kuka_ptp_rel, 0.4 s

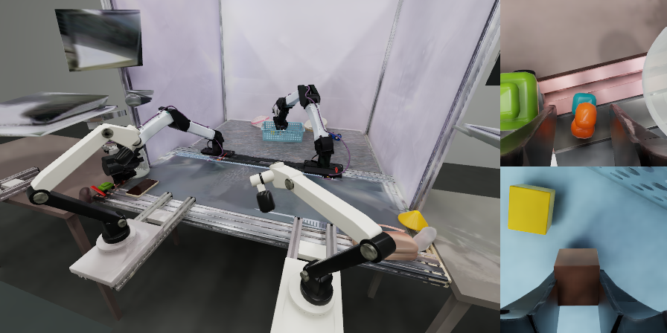R joints 36 132 105 -33 1 0, 431 8 22, 40 28 -87, 59 -81 0, 28. L joints 161 151 129 -62 58 81, -451 591 23, 21 82 -53, 97 -25 0, 40. Camera -1119 -234 550, 85 25 -46, 29 -96 0

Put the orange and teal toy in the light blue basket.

R: PTP_REL {A1 -0.06, A2 -0.07, A3 -0.25, A4 0.19, A5 0.00, A6 -0.06}
R: GRIP(0.0)
L: PTP_REL {A1 -0.03, A2 -0.42, A3 -0.67, A4 0.44, A5 -0.10, A6 -0.03}
L: GRIP(40.4)
